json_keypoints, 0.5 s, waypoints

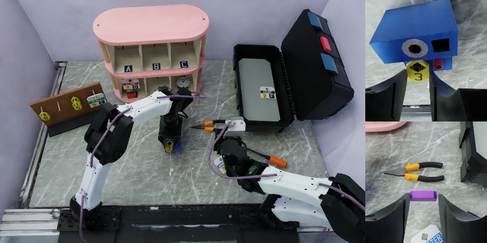R 273 -160 123, 96 2 -27, 3 -100 1, 36. L 275 37 36, -1 0 -100, -13 -99 0, 27. Camera -185 13 961, 52 -3 -85, -2 -100 2
{"right": {"points": [157.0, -162.8, 155.9, 271.8, -131.7, 123.2, 273.3, -188.1, 123.6]}, "left": {"points": [276.7, 36.8, 156.0, 271.9, 14.0, 35.9, 278.1, 60.7, 36.0]}}

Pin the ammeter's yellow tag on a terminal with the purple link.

{"right": {"points": [156.9, -162.9, 155.7, 272.2, -150.0, 123.3, 272.7, -170.0, 123.4]}, "left": {"points": [280.0, 35.4, 166.6, 278.3, 5.6, 46.3, 286.1, 67.3, 47.0]}}
